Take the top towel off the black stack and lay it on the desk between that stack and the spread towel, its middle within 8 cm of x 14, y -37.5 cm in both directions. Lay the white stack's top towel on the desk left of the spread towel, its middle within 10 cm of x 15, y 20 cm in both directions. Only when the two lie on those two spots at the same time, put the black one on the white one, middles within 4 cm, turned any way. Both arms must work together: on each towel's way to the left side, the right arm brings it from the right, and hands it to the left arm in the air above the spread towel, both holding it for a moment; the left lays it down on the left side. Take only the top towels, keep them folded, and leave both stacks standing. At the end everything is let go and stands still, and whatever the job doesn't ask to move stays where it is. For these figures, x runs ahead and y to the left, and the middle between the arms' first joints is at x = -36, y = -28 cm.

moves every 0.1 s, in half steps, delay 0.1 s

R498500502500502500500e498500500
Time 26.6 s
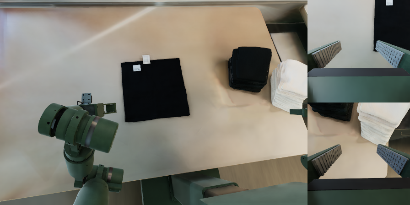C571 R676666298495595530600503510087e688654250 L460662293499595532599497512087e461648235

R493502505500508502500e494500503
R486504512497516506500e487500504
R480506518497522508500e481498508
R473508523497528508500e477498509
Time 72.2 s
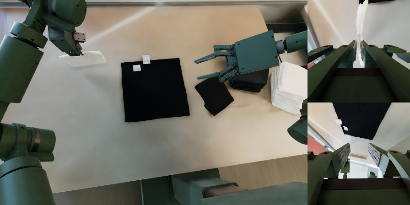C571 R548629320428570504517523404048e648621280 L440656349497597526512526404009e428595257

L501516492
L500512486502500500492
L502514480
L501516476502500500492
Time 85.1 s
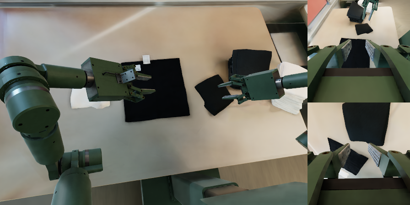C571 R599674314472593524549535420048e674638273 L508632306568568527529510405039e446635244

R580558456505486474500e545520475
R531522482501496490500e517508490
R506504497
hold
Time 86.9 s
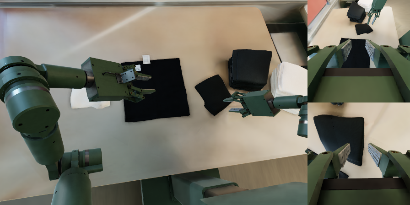C571 R608689309482595525556531423048e684644266 L508632306568568527529510405039e446635244

R498508502
R500506502
R500506502
R500506500
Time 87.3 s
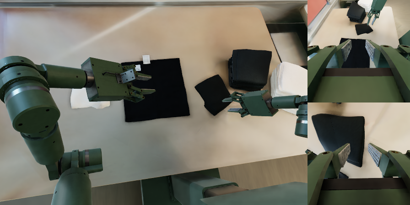C571 R608691310482595525556531423048e685644265 L508632306568568527529510405039e446635244

R500506500
R500506502
R500504502
R500504500
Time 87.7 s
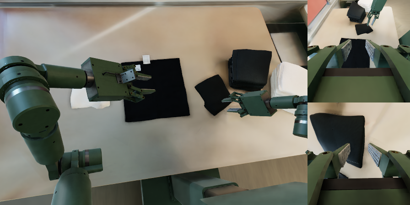C571 R608692310482595525556531423048e685645265 L508632306568568527528510405039e446635244

R500506500
R500506502
R500504502
R500504500500500502500
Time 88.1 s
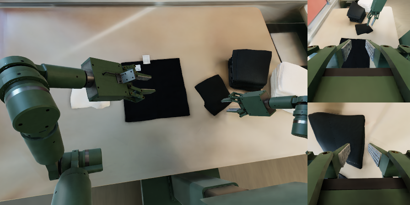C571 R607693310482595525556531423048e685645264 L508632306568568527528510405039e446635244

R500506500
R500506502
hold
hold
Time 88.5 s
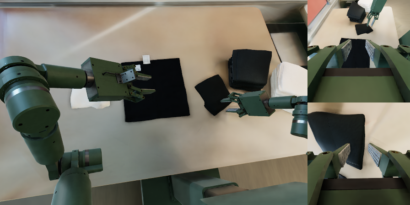C571 R607693310481595525556531423048e686645264 L508632306568568527528510405039e446635244

hold
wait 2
R500500500500502498460 L500500500500500500521
R500500500500502496460 L500500500500500500521
R500500500500500498463 L500500500500500500516
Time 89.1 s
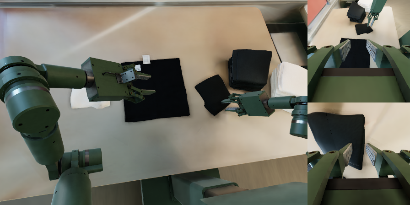C571 R607694310482595525556531423017e685645264 L508632306568568527528510405056e446635244

R500500500500500500483
R502500500500502500492
R500500500500502500492
R500500500500500500492
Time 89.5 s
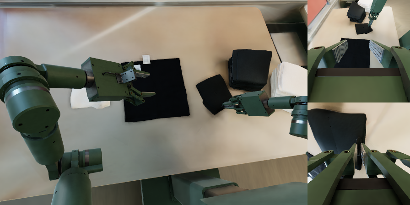C571 R607694310482595525555531423009e685645264 L508632306568568527528510405059e446635244

hold
hold
hold
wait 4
R487472525504500502492e486490516
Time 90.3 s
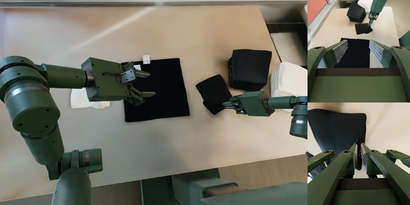C571 R607694310482595525556531423009e683643267 L508632306568568527528510405059e446635244

R456396581517502510492e458466549
R422314625528502520492e430434578
R410270624531500524492e419414585
R418278593530498522492e425412569
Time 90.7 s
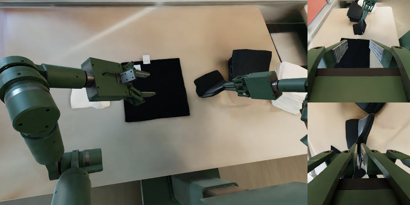C571 R594659333471586541550550429009e674634276 L508632306568568527528510405059e446635244

R445350550518496514492e450436542
R478440515507498505492e480474516
R496490501
R500500500
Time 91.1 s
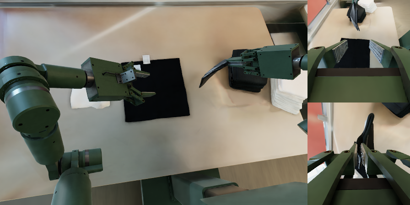C571 R587640339466581548548559435009e666625283 L508632306568568527528510405059e446635244

hold
hold
hold
hold
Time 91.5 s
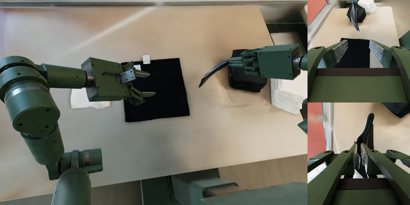C571 R587640339466581548548559435009e666625283 L508632306568568527528510405059e446635244

hold
hold
hold
hold
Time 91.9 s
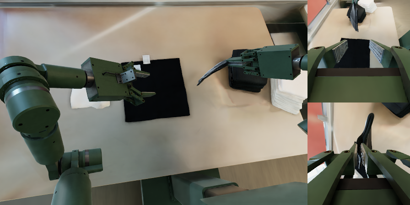C571 R587640339466581548547559435009e665625283 L508632306568568527528510405059e446635244

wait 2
R480500496493502507492e492500499
R430500483475504525492e468498494
R374494462454508543492e443496489
R340484442439510553492e430494483
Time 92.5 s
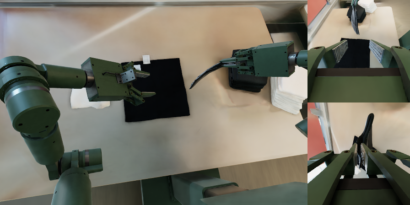C571 R572640335452581534534552422009e659624282 L508632306568568527528510405059e446635244

R332474429433510554492e428492479
R358470428440508545492e438492478
R411476451461504525492e460494485
R466490480485500508492e483496494
